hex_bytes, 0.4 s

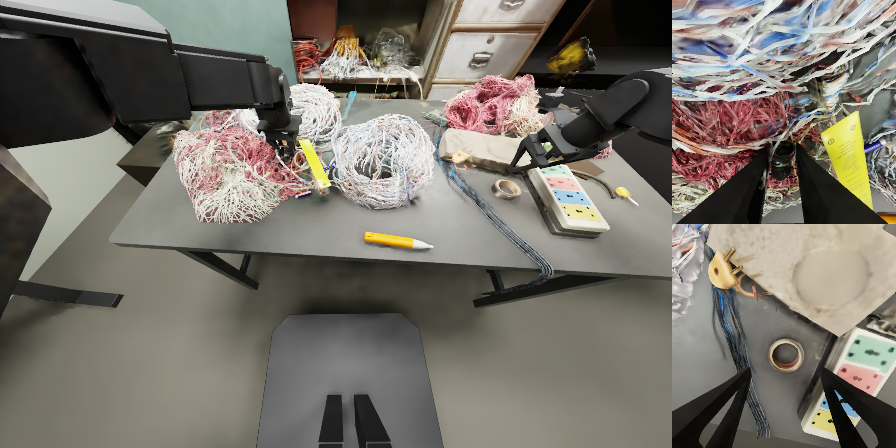R 443 312 339, -4 98 20, 98 0 19, 77. L -144 359 458, 0 100 1, 100 0 -9, 28. Base. Camera 396, -1 86 51, 100 1 0

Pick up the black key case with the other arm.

800800800800800800391800800800800800800CEC800800800
